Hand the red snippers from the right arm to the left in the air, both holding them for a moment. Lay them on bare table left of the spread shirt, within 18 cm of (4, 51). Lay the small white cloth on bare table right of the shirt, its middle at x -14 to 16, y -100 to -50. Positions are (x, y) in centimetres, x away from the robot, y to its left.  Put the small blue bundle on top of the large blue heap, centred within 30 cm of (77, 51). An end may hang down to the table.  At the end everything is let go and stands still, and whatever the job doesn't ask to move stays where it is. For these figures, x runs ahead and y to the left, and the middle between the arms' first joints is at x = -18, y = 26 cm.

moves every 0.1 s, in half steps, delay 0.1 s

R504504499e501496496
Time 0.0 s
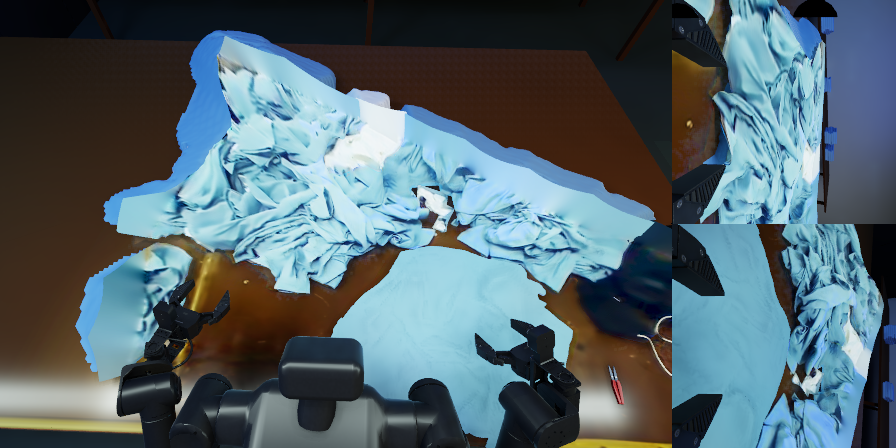C555 R606752343471560575593500536108e588765245 L411755376528526592596500471108e410772243

R517514493494502499500e508488487
R538532484486506498500e516474473
R557544477481508497500e524458460
R574556466475510496500e528444449
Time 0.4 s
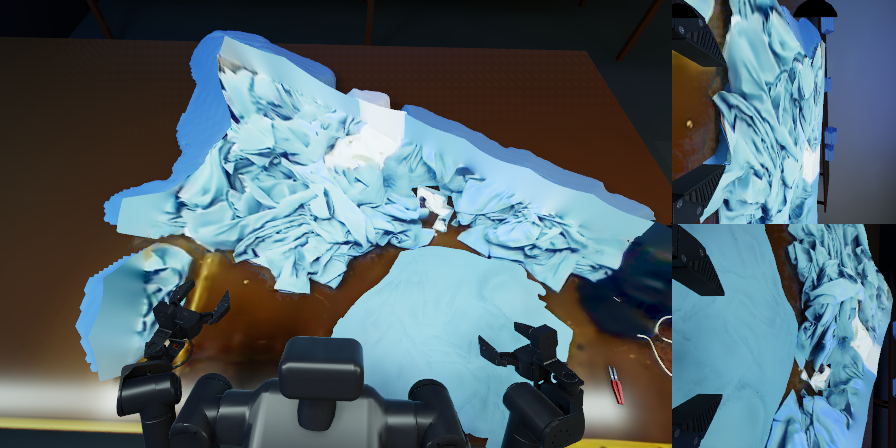C555 R612758341474565571594501533108e591760241 L411755376528526592596500471108e410772243

R588562456471512494500e536428444
R599562448469514493500e540414443
R610562440468516491500e540402447
R615556435468518491500e542392457
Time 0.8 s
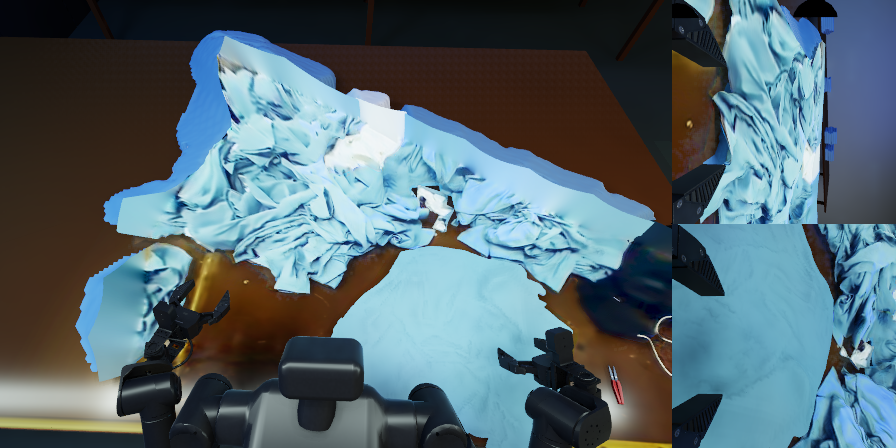C555 R631770332484579559597502524108e598744231 L411755376528526592596500471108e410772243

R621550433468520491500e544384469
R623540434468520487500e544380483
R624532436470520487500e544380497
R622522440474520486500e540384510
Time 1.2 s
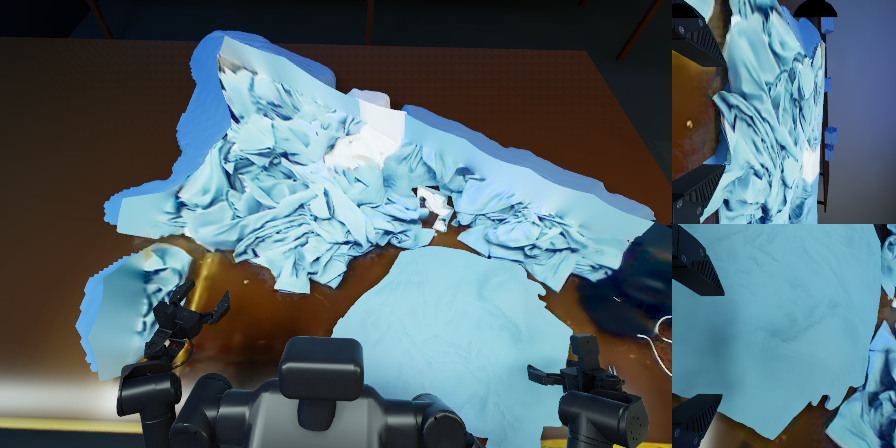C555 R652777322496589546599499511108e605725227 L411755376528526592596500471108e410772243

R621516445475520484500e536390523
R614510452477520483500e534400533
R605506459479518483500e531414542
R598504465481518483500e527426546
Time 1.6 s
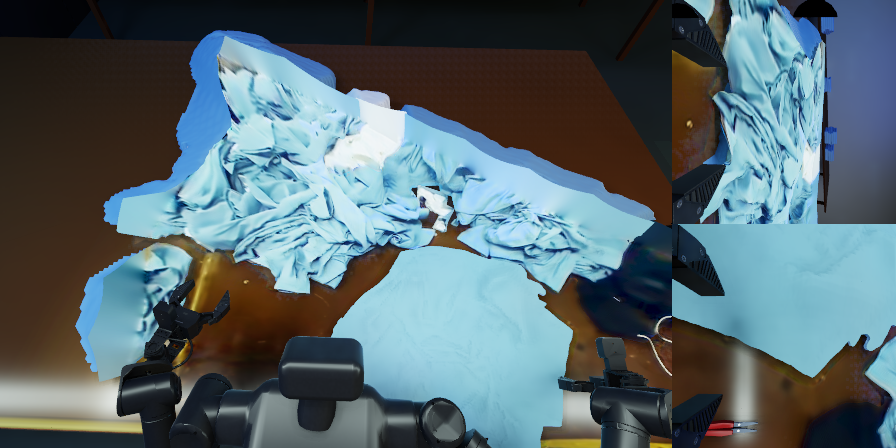C555 R678780311514595530599487496108e612704232 L411755376528526592596500471108e410772243

R587502472485516484500e524440547
R573502476488514486500e519454544
R560500481490512487500e514466538
R543500487493508491500e511476531
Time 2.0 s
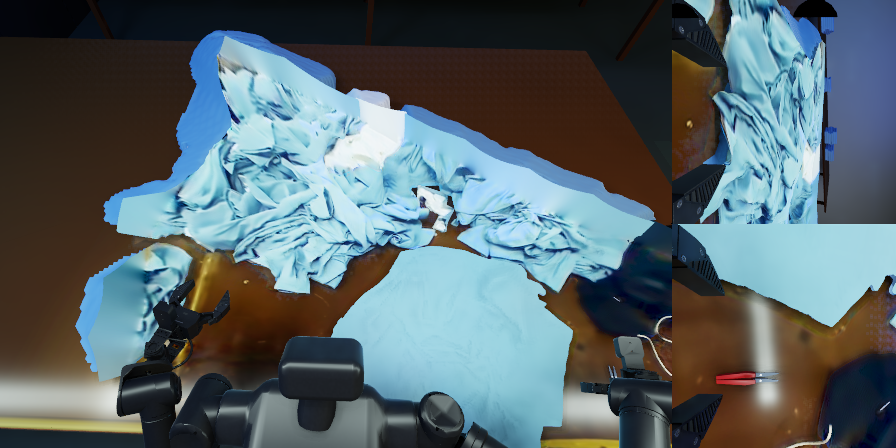C555 R693780307526595520596476487108e616694240 L411755376528526592596500471108e410772243

R525500494495504495500e507486519
R512500498e504496510
hold
hold
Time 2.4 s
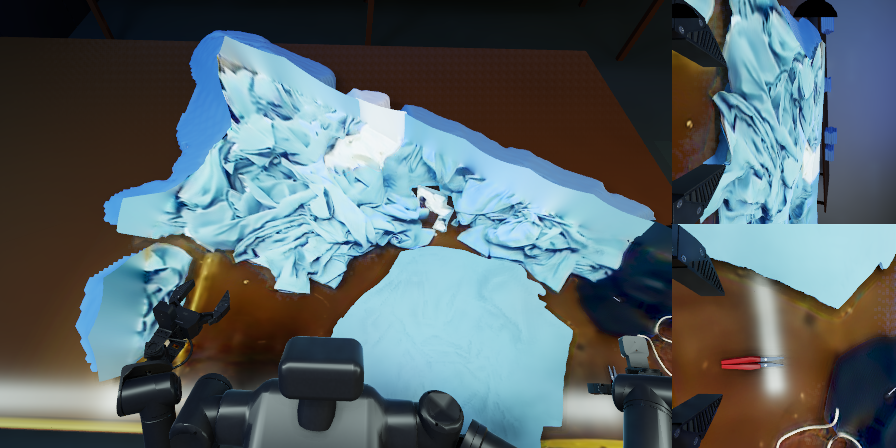C555 R696780306529594517595474486108e617691243 L411755376528526592596500471108e410772243

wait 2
R504506501502500502500e502506502
R514518502507502507500e507518507
R526534500512506514500e512536514
R536546498515508518500e518548524
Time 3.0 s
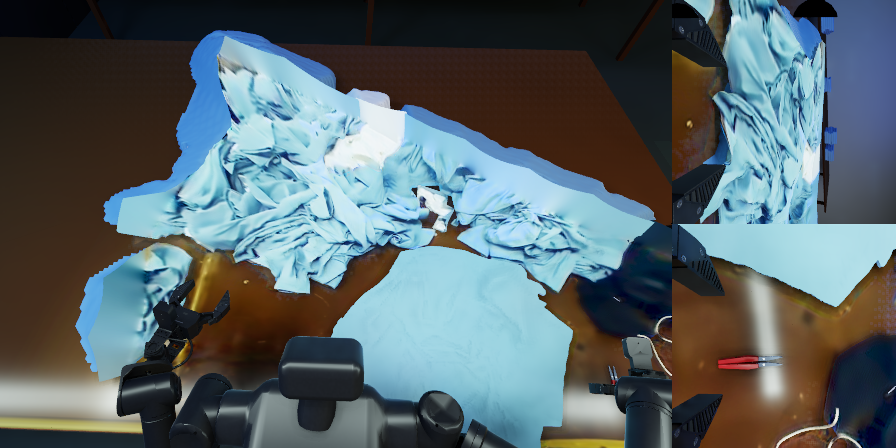C555 R699783306524595521596479484108e619695245 L411755376528526592596500471108e410772243

R540550498515508518500e519554531
R540548494515506518500e518554538
R535542492513504516500e516550540
R530532487510502513500e514540538
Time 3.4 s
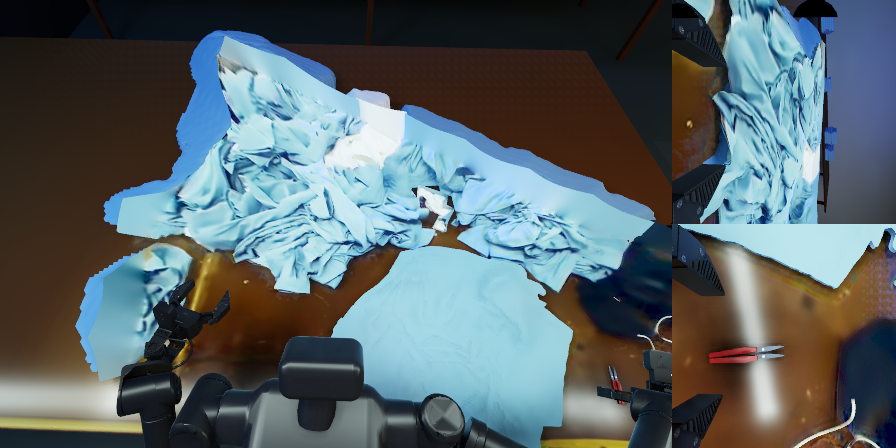C555 R706792305512595530598494479108e622704250 L411755376528526592596500471108e410772243

R521520491507500509500e509530533
R513512492e505518521
R506506499e504508512
hold
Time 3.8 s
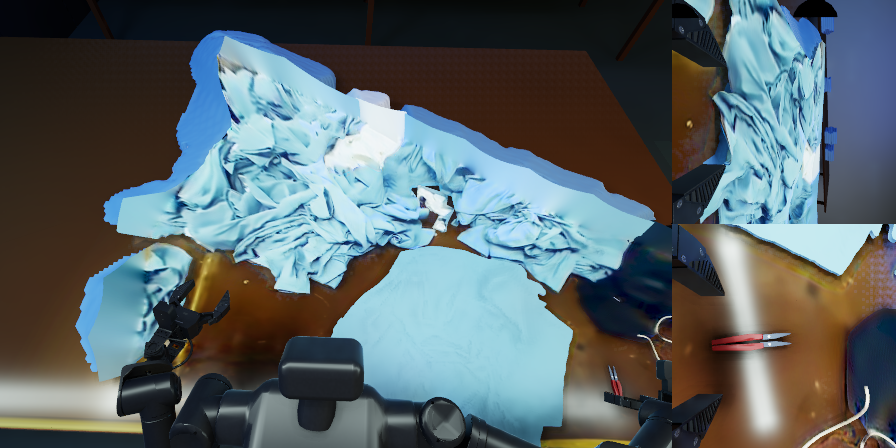C555 R709795304509594533598498479108e623709255 L411755376528526592596500471108e410772243

hold
hold
hold
R500500500500500502460
R500500500500500502460
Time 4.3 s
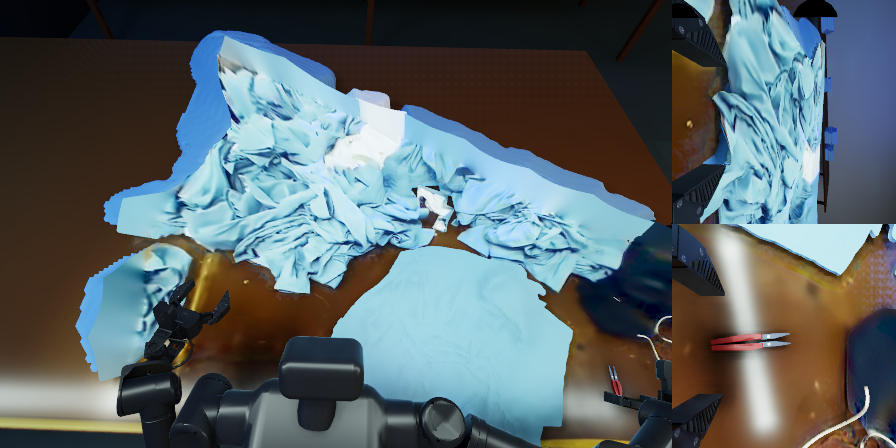C555 R709795304508594533598499479106e624709255 L411755376528526592596500471108e410772243

R500500500500500500460
R500500500500500500460
R500500498500500500460
R501500496500500500460
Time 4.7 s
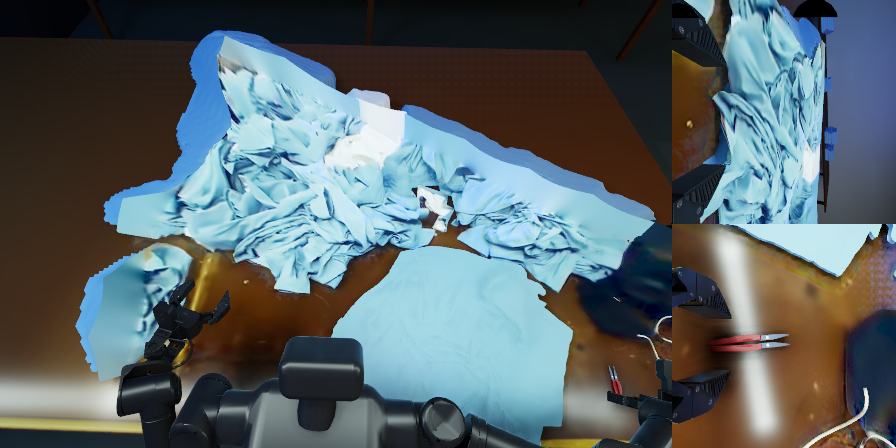C555 R709795304508594533598499479051e624709256 L411755376528526592596500471108e410772243

R500500498500500500460
R500500498500500500462
R500500498500500500474
R500500500500500500485
